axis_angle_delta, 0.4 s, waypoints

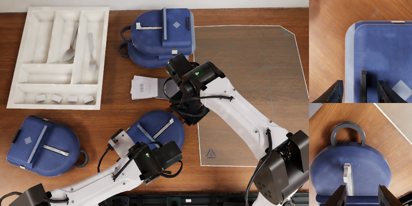R 280 -12 130, -10 10 -99, -70 -72 0, 35. L 157 147 88, 29 31 -90, 72 -69 0, 36. Camera 59 55 896, 32 3 -95, 5 -100 -2

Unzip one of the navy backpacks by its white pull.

right position: 0.2 2.6 -0.4; rotation: 0.62 0.78 -0.05 2.5; gripper: 3.4
left position: -0.1 0.0 -0.1; rotation: -0.19 0.98 0.01 0.5; gripper: 0.0
